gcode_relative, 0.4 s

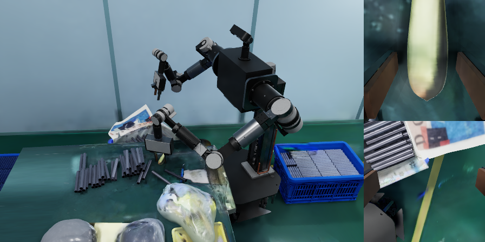R 400 -466 525, 21 3 -98, -1 -100 -4, 74. L 570 209 526, -8 -12 -99, -82 58 0, 46. Camera 905 1476 1674, -28 -78 -56, -94 34 0

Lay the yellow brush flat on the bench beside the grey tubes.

T2 G91 G1 X0.1 Y0.0 Z0.5 A0.0 B0.0 C0.0 S3.0
